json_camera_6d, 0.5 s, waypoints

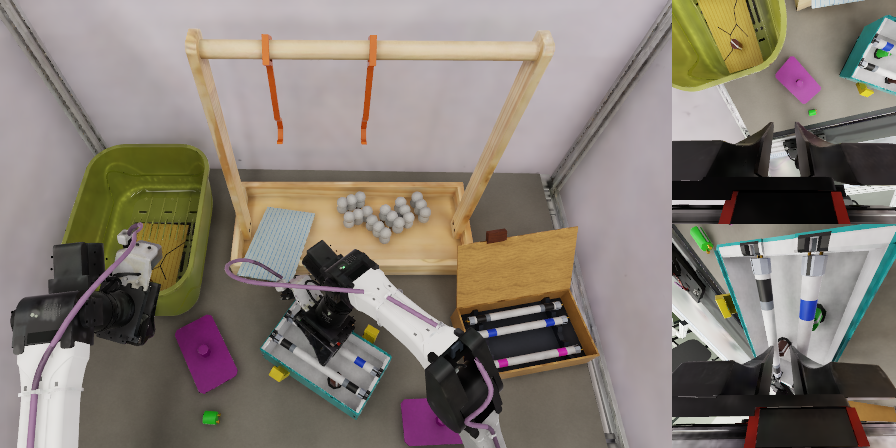R -21 259 953, -39 69 60, 51 -38 77, 27. L -336 175 820, 10 11 99, 97 23 -12, 34. Camera 1050, 1 -50 -86
{"right": {"position": [-0.021, 0.259, 0.953], "rotation": [-0.764, -0.613, 0.203, 0.511, -0.382, 0.770], "gripper": 0.027}, "left": {"position": [-0.336, 0.175, 0.820], "rotation": [0.238, -0.968, 0.083, 0.966, 0.228, -0.122], "gripper": 0.034}}

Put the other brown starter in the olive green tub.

{"right": {"position": [-0.033, 0.265, 0.941], "rotation": [-0.766, -0.616, 0.182, 0.459, -0.326, 0.827], "gripper": 0.027}, "left": {"position": [-0.337, 0.175, 0.820], "rotation": [0.239, -0.968, 0.083, 0.966, 0.228, -0.122], "gripper": 0.034}}
